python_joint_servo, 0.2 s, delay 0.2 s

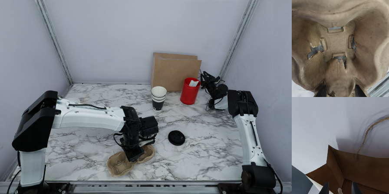R joints -6 158 103 81 -24 107, 663 -402 157, 86 31 41, 35 23 -91, 30. L joints -69 114 85 -62 1 -10, 130 55 50, -1 1 -100, -86 -51 0, 38. Camera -176 7 647, 77 -1 -64, 0 -100 2
right.servo_j([-0.105, 2.753, 1.799, 1.406, -0.413, 1.866])
right.gripper.move(0.030)
left.servo_j([-1.200, 1.992, 1.482, -1.079, 0.015, -0.166])
left.gripper.move(0.038)

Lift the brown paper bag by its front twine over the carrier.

right.servo_j([-0.105, 2.753, 1.799, 1.403, -0.413, 1.866])
right.gripper.move(0.026)
left.servo_j([-1.200, 1.980, 1.447, -1.053, 0.012, -0.181])
left.gripper.move(0.033)
